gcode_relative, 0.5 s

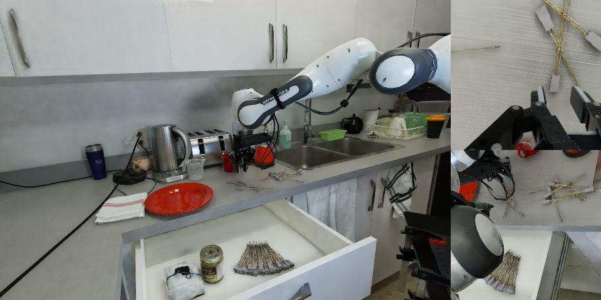R 784 -93 62, 9 -6 -99, 47 88 -1, 34. Camera 368 707 383, 51 -83 -24, -86 -51 -7

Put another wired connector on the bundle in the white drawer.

G91 G1 X0.8 Y-1.3 Z-13.1 A-0.1 B0.3 C0.0 S35.2
